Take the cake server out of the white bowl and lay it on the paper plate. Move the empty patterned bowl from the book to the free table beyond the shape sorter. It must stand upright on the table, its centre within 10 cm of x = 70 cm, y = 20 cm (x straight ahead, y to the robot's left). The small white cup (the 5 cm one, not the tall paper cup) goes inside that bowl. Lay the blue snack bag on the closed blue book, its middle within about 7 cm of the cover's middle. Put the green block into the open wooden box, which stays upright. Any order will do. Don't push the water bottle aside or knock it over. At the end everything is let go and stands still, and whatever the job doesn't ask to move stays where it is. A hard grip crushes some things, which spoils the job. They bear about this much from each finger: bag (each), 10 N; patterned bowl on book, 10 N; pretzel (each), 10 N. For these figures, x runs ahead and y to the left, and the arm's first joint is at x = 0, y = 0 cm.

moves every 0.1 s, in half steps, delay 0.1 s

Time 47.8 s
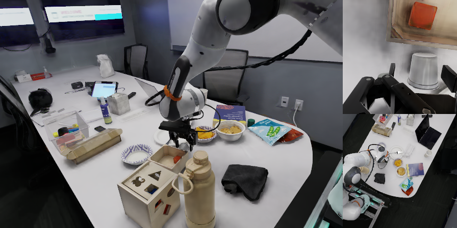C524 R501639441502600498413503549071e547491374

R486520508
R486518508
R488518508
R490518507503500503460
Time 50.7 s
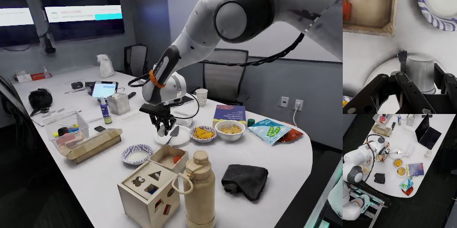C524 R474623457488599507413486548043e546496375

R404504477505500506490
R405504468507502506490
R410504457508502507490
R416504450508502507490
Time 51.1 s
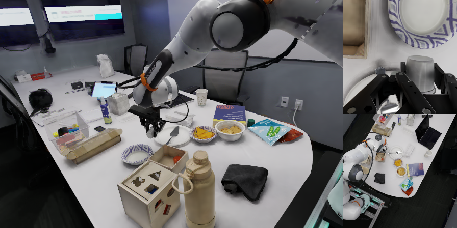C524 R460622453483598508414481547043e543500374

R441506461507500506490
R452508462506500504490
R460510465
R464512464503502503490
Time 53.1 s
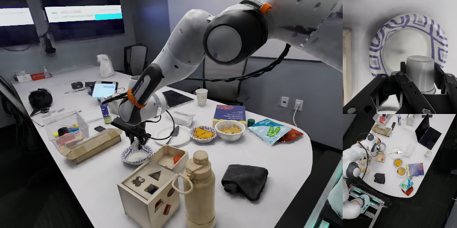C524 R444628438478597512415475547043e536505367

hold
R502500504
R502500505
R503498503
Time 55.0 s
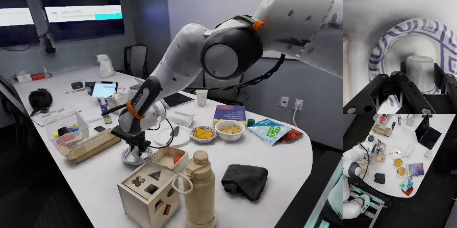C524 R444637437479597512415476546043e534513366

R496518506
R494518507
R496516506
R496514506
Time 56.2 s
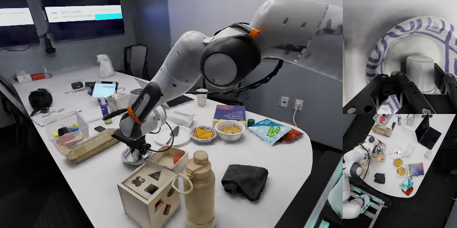C524 R443641438479597513415475547043e534517367

hold
hold
hold
hold
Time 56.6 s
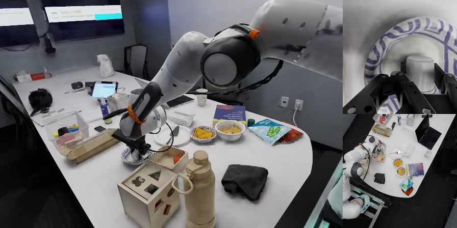C524 R443641438478597512415475547043e534517367

hold
hold
hold
R503500501502500499521
R503500501502500499521
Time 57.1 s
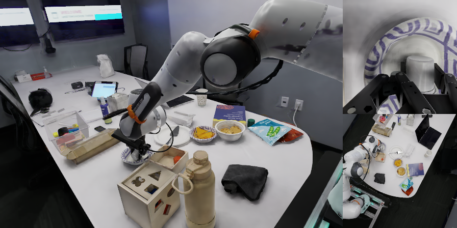C524 R442641438478597512415475547043e534517367

R503500501502500499521
R504500500502500499514
R504500500502500499505
R504502498
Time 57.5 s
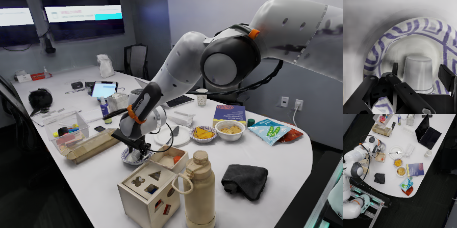C524 R442641438478597513416474547064e534517367

R504502498
R504500498
R504500498
R504498498
R504498498
hold
R512454492
R522412486
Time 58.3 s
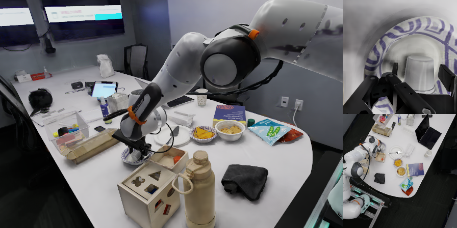C524 R443641438478597513415474547064e534516367

R537374479
R549348473
R568344467495500498462
R587350463494500496462
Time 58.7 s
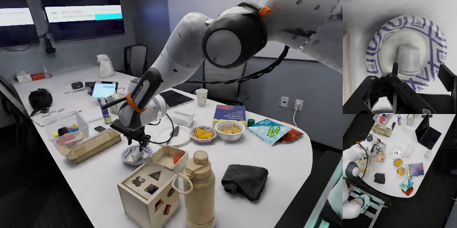C524 R444626438476596515416472547062e536504365

R606366459490504498465
R621378457487506501475
R632390456481512506485
R637396458477518512495
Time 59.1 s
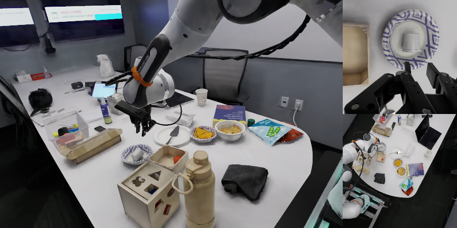C524 R455607436477596514419473552028e544484361

R628408462476520515500
R615420464475522518500
R594434464478518519500
R586442468477520521500
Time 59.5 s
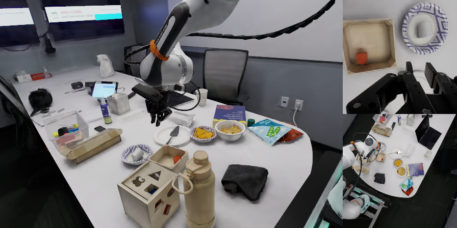C524 R474596434473596507428475564025e557468360

R584444473477524521500
R565454479481518517500
R566452481480520520500
R568452480477524521500
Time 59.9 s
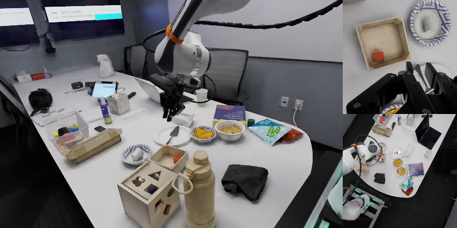C524 R486590432466594502439476576025e568461358

R553460481480518520500
R561458484479518521500
R567456483478522523500
R553460485480516520500
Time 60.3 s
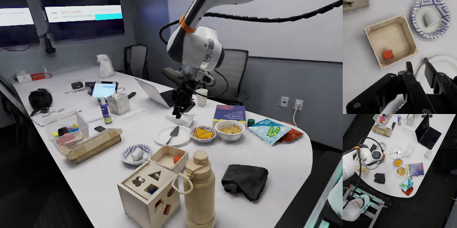C524 R496587431459591499452480585025e575456357

R560458486479518522500
R563458489478522525500
R551462490481518522500
R558462493482520523500
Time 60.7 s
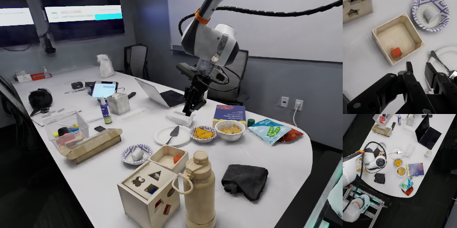C524 R509585430451587495466486593025e582453355

R564462495480524524500
R551464497484518523500
R559464500482520523500
R564464502481524526500
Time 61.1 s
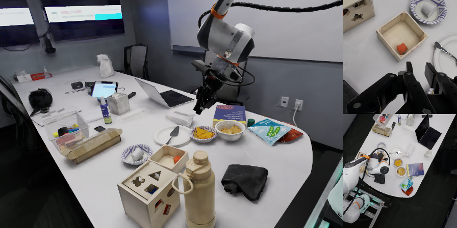C524 R518583429446584493477493597025e587451354

R549466502487520524500
R557468505485522524500
R562468505484526527500
R547468507487520524500
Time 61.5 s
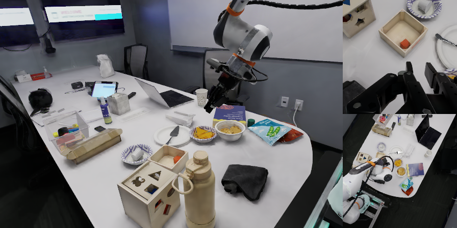C524 R528583429439579493490501599025e592450353

R558468511487524525500
R563468513486526526500
R548470514489522525500
R555472515487524525500
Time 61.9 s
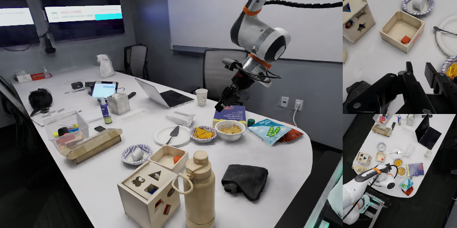C524 R539583429433574494502511599025e596449352

R561472519486528526500
R548474518488524523500
R558476522487526524500
R563478524486530526500
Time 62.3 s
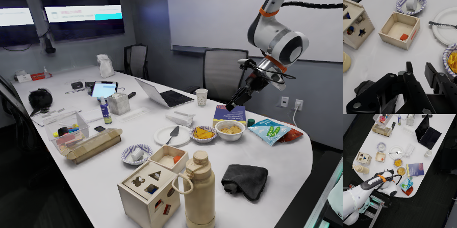C524 R550583429426567496514521597025e600449353

R550478524488526523500
R559486528484530523500
R566490530482532523500
R552492532485526520500
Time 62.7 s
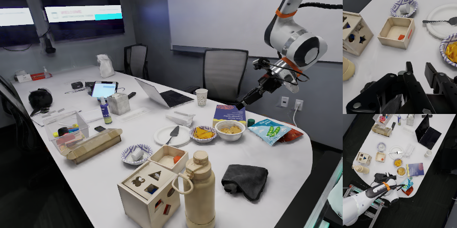C524 R559582429421562500523529593025e602449354

R561496534486528522500
R569498537482532523500
R556496536485526520500
R565500541485530520500
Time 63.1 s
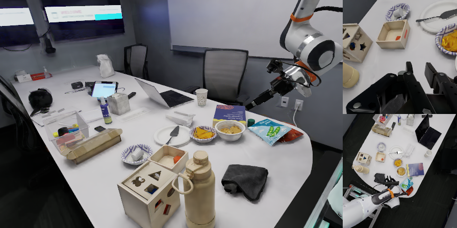C524 R569584429417556505532540586025e604450358

R572500547484532523500
R559498548487526519500
R571504549485528520500
R577508553483532521500
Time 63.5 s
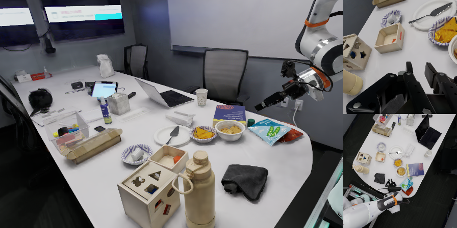C524 R578586430414550511540551577025e606452363

R564506550489526518500
R571510551487528519500
R578514552483532521500
R567510551489526518500
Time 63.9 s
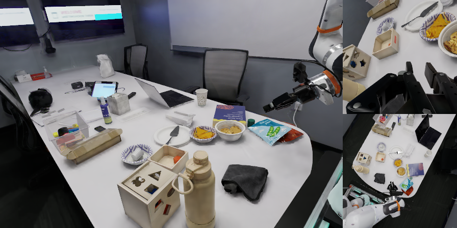C524 R589589432413545519545562564025e609456370

R576514551487528519500
R584520554485532520500
R569514552488526517500
R576520551487528519500
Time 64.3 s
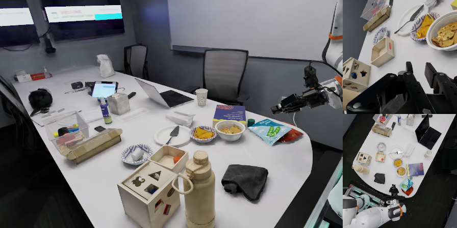C524 R597592433412541526548570553025e612460376

R581524553485530520500
R569518552489526518500
R578524551489528518500
R585530552487530519500
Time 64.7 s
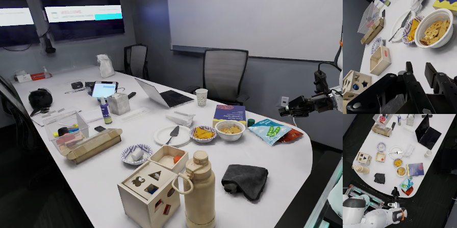C524 R606596436413538533549578539025e616466382

R573524550490526516500
R578530552490526516500
R581534553489526518500
R582536555490526518500
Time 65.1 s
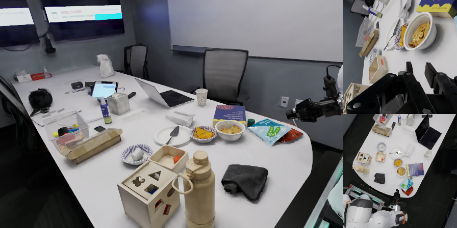C524 R616601438416536541548584525025e620472387

R585544556490524518500
R585552558492524517500
R584556559494522516500
R578564561496518515500
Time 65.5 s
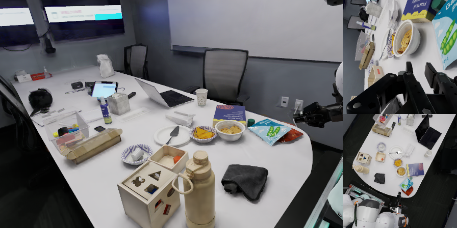C524 R628609442420535548545589510025e626481393

R573568564498516514500
R565566563499514513500
R550550557502510510500
R535544554506506508500
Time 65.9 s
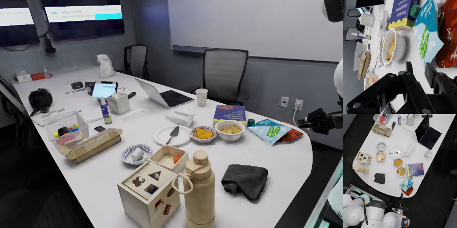C524 R636618445422535551542591503025e631490396

R524536553508504507500
R518532554508504507500
R514528551507506506500
R515524548509506505500
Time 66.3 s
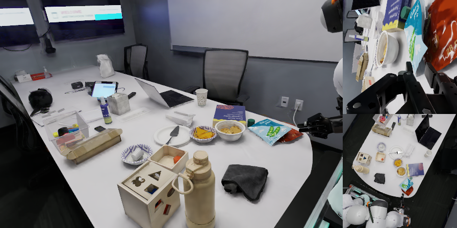C524 R637625448421534551541591502025e634497399

R517518543509506505500
R519516542509506505500
R519514542509506505500
R519514542509506505500
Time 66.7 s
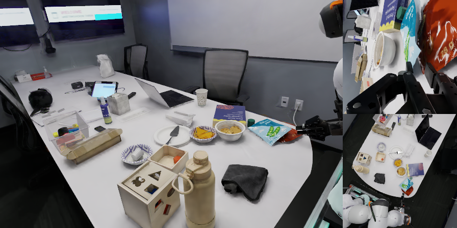C524 R637628449421534552541591502025e634500400

R516512541508506503500
R517508538508506503500
R516502536508506503500
R517498534508506503500
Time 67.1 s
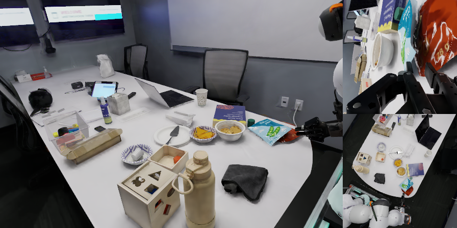C524 R637630450421534552540592502025e635502400

R517498534508506503500
R517496534508506503500
R514498527508504503500
R510500517505502502500
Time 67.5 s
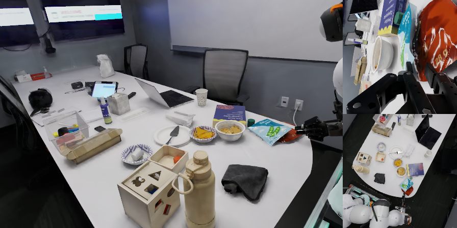C524 R639630454422532554540592503025e636503400

R503500507
hold
R496496500
R496496500
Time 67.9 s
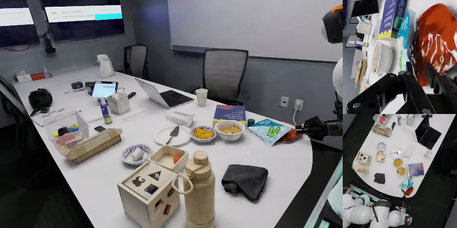C524 R640631455422531555539592504025e637505400

R497496499
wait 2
R488500508
R479502516
R470504520
